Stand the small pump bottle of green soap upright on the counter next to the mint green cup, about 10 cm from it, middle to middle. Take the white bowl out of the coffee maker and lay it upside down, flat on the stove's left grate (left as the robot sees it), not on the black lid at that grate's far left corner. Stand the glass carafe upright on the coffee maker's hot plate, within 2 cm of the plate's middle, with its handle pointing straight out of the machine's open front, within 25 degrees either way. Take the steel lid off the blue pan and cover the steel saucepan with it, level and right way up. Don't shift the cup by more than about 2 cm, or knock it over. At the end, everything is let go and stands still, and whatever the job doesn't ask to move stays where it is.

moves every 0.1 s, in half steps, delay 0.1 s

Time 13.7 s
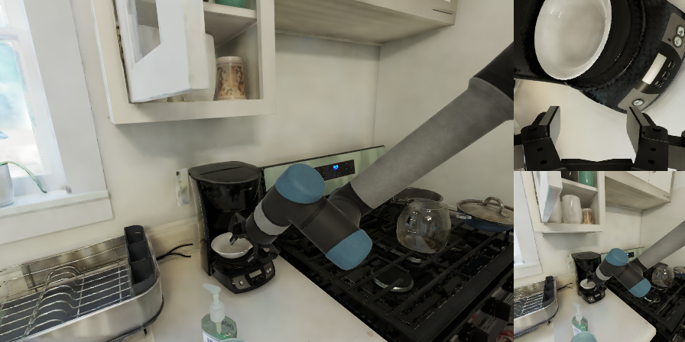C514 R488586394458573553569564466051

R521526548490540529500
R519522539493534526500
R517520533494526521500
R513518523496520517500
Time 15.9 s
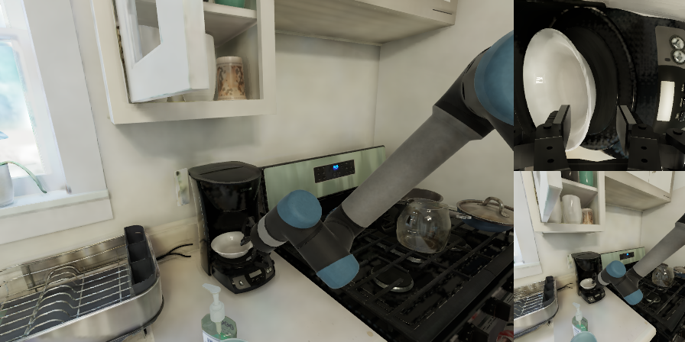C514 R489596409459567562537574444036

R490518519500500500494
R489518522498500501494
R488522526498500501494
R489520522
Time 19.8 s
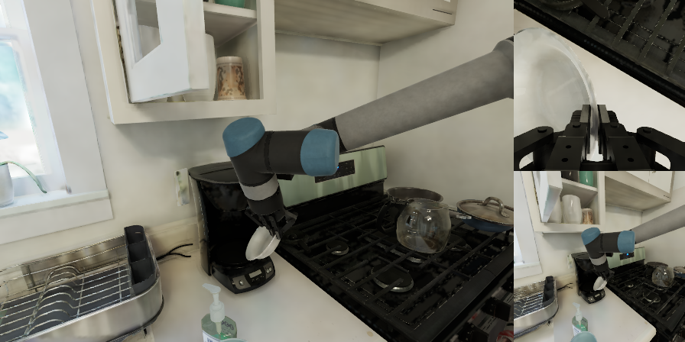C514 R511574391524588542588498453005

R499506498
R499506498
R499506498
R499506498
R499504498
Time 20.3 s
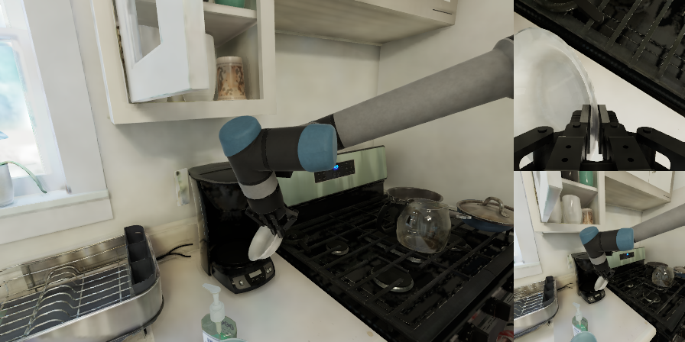C514 R511574391526587542589496454005

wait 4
R511502501498498491495
R524500501496496483495
R534500503494494477495
R529498504493494479495
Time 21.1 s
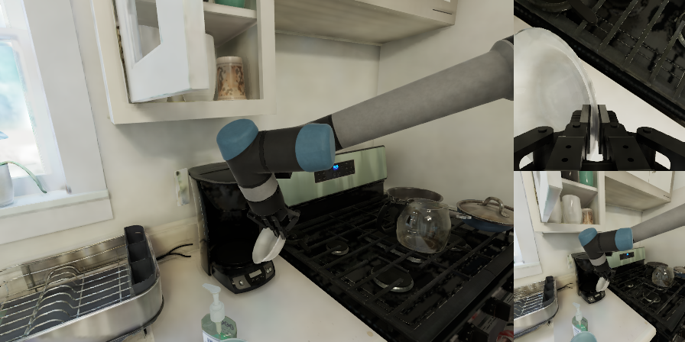C514 R514574390531586541589489456005

R531500506493494479495
R532498505495494478495
R536498506495494475495
R531498506496496480495
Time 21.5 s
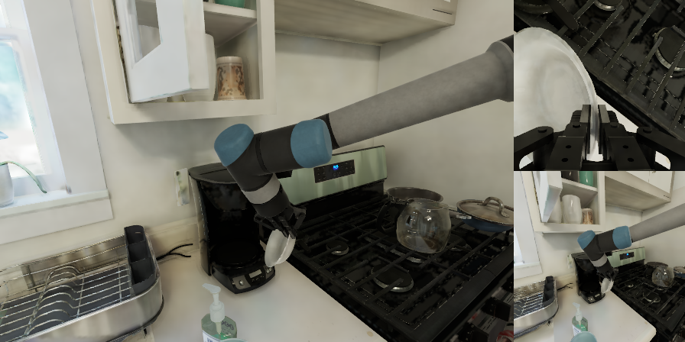C514 R519574390541582539588475460005

R529498507496496480495
R531498506496496480495
R533498506494494477495
R531498506493494479495
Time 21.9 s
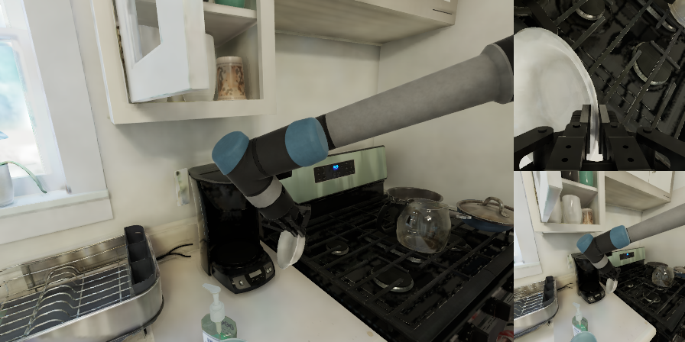C514 R525574391550577539585463464005

R531498506493494479495
R532498507495496478495
R535498508495496475495
R529498507496496480495
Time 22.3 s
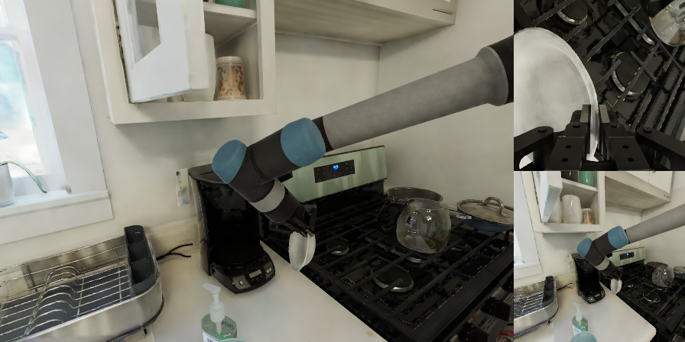C514 R531574391559571538581450468005

R531498506496494480495
R532498505496494480495
R536498506494494477495
R532500505493496479495
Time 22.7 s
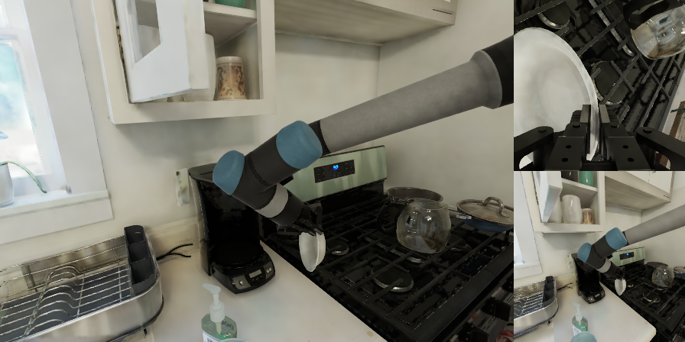C514 R536574392566564539574439473005

R533500506495496478495
R533500506495494478495
R536500506495494475495
R532502505495496478495
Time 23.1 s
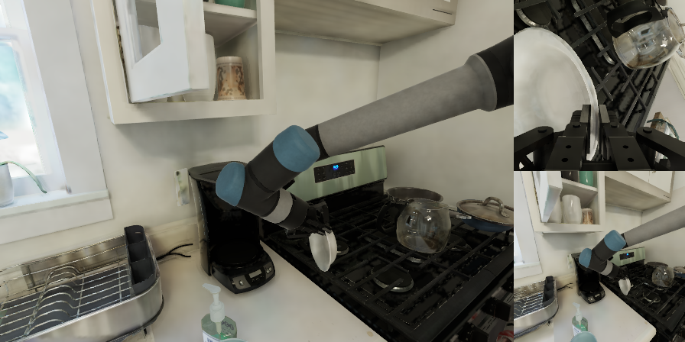C514 R542574393573555540566429477005

R532504505495496478495
R532504505495496478495
R537506504494494477495
R534506503495496478495
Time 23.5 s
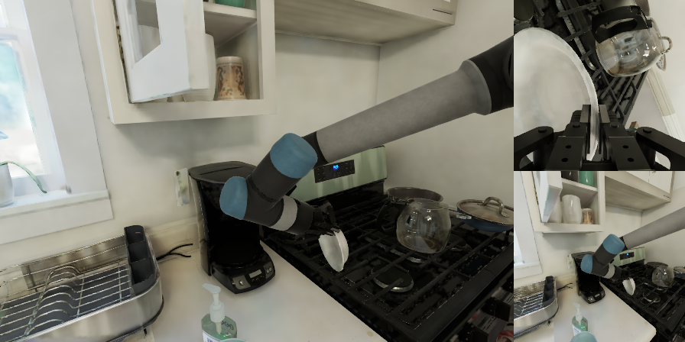C514 R547574393579546541557420482005

R533508506495494478495
R533510506495496478495
R535512505494494477495
R534512503495496478495
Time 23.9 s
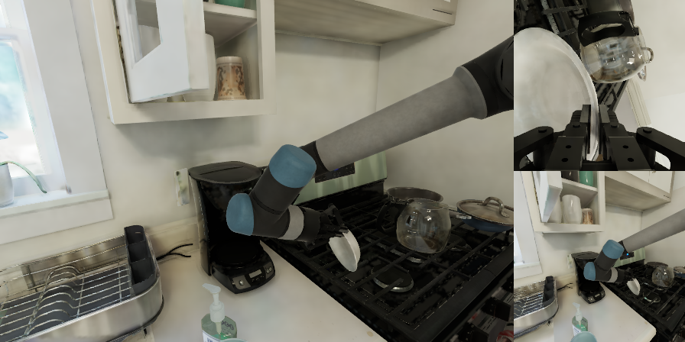C514 R552576394583537543546412486005

R532512505495494478495
R532512505495496478495
R535514505494496477495
R535514505494496477495
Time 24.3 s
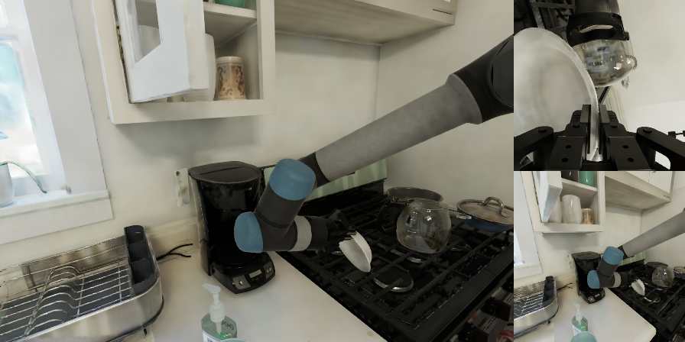C514 R558578394585527545534407490005

R524508504496496485495
R523508502496496485495
R525510502497496484495
R534512503495496478495
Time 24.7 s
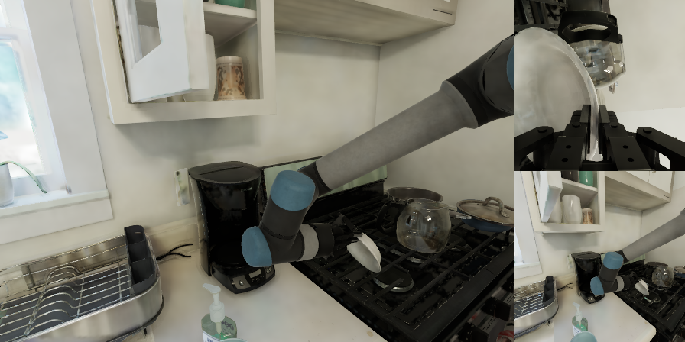C514 R562580394586519547524403494005

R533512506495496478495
R524508504496498485495
R523508502497496484495
R525508502496496483495
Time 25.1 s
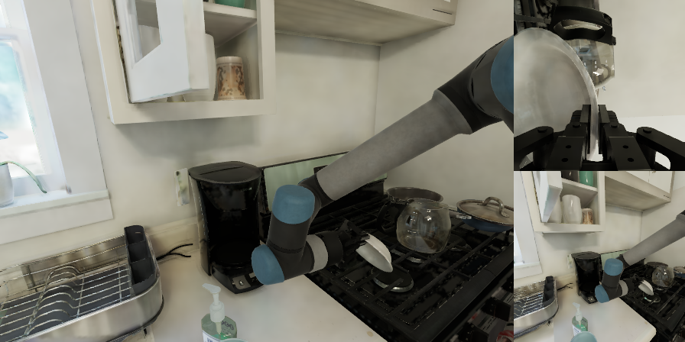C514 R567582395587510549513401497005

R532512505495496478495
R532512505495496478495
R523514502497498487495
R511518501499498493495
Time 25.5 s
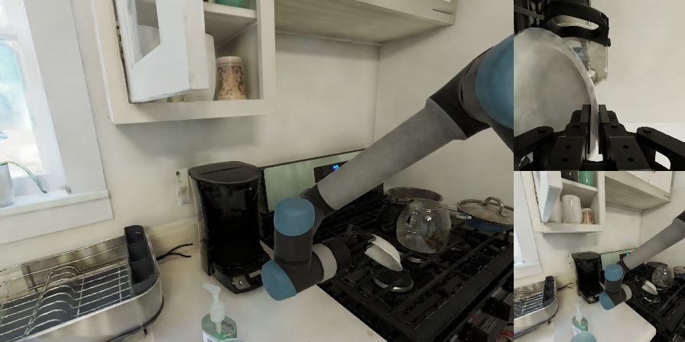C514 R571584395586501551501400499005

R504506502499500498514
R501494502499500498513
R499488498495502507531
R495494497493502514521
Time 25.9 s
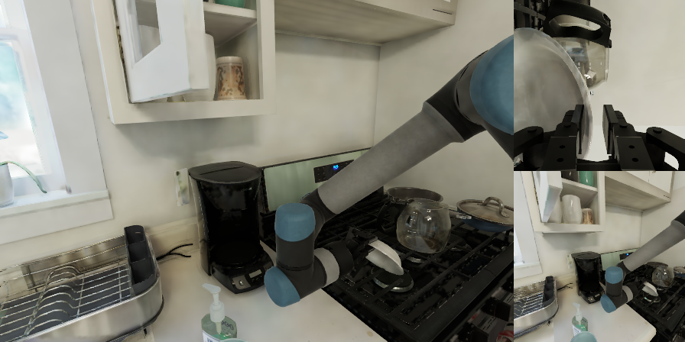C514 R572585396585500552500400500018

R492506494486502524535
R489514493483500530522
R491524492480500532531
R492526494481500531519
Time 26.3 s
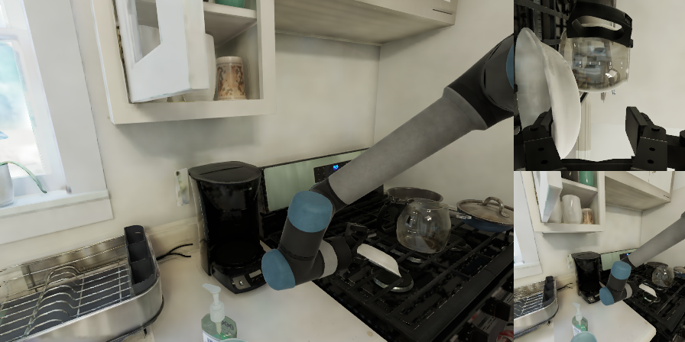C514 R570587395584517551515402509052

R495524494483500524514
R496524495488500520500
R496526495490500519500
R497530497490502519500
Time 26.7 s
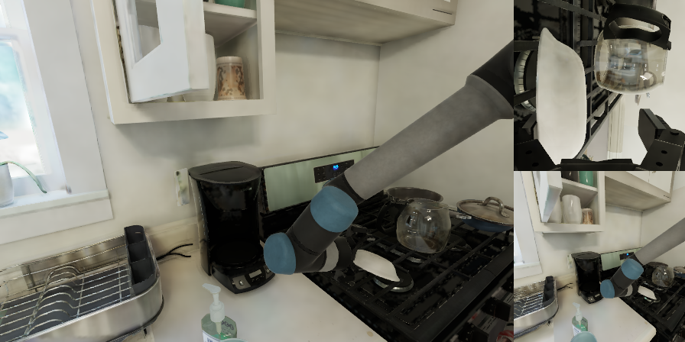C514 R568592394580535549529406518068

R496528498488502520500
R496528498488502520500
R495528497488500520500
R496528495490500519500
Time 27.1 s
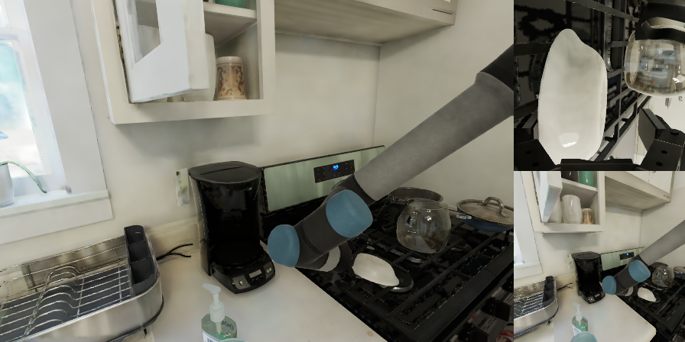C514 R567598393575548545541412525068

R492522494491500515500
R489516493493502511500
R484506490495502507500
R479500487
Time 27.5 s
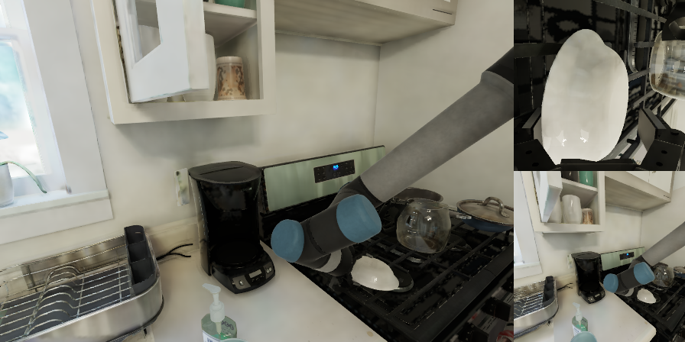C514 R565603392571556543548417529068

R470486483
R466476481
R480436488
R495402497
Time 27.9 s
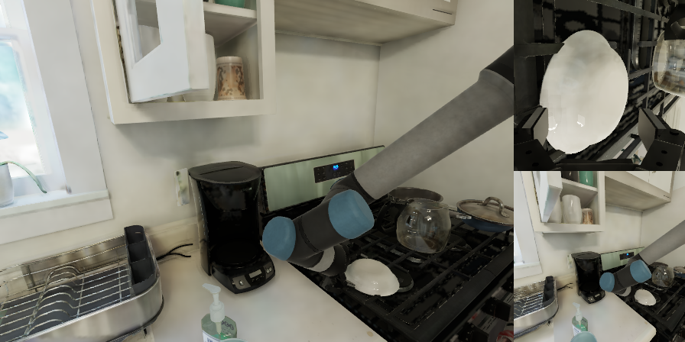C514 R560600389570557542549418530068

R524380514496500508500
R543384527493500514500
R537426524495500512500
R516466510497500505500
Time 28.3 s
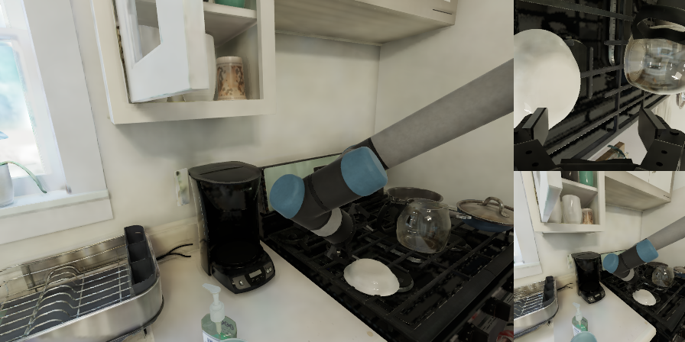C514 R564581391567562541553421532068

hold
hold
hold
hold
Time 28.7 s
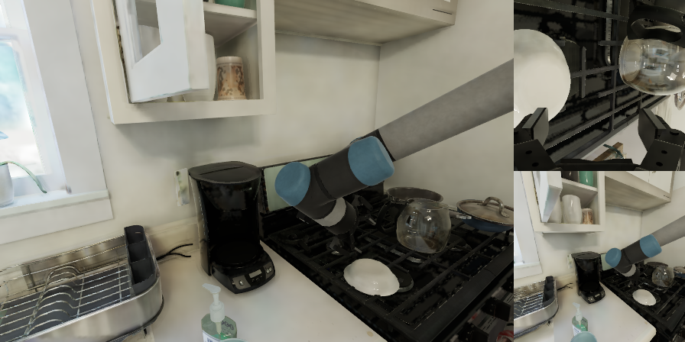C514 R565579392567563540554422533068

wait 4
R501500502501502502500
R502500506504506502500
R504498515507514505500
R503496523511520507500
R505496532513528510500
R506496539516532510500
